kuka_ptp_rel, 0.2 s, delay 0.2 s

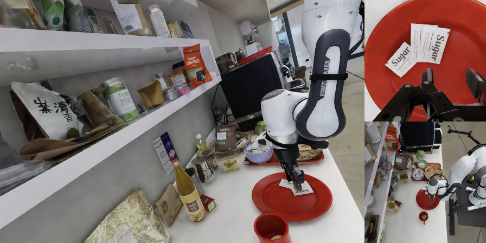R joints 8 19 -6 -144 -3 164 -20, 469 17 67, 3 -3 -100, -44 90 -4, 49. Camera 391 630 548, 57 -80 -21, -80 -48 -36

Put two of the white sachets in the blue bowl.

PTP_REL {A1 -0.76, A2 0.28, A3 -0.02, A4 -0.30, A5 0.22, A6 0.71, A7 -0.28}
